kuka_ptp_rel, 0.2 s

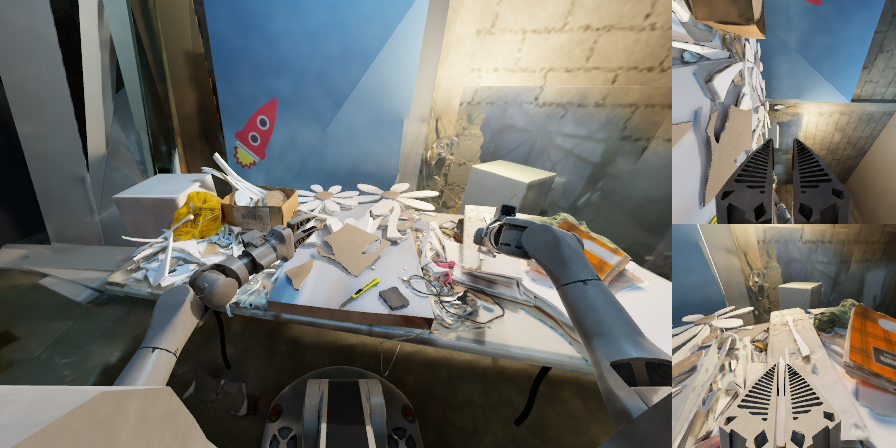R joints -70 -30 5 -97 53 -49 -39, 454 -502 140, 77 -37 -52, -45 -89 -4, 10. L joints 84 18 -2 -97 -113 35 9, 409 99 225, 81 -58 0, 0 0 100, 34. Base. Camera -236 26 601, 86 0 -51, 0 -100 0

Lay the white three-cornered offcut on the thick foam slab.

R: PTP_REL {A1 0.01, A2 -3.01, A3 -2.71, A4 5.33, A5 -4.84, A6 4.09, A7 2.90}
R: GRIP(4.1)
L: GRIP(35.1)
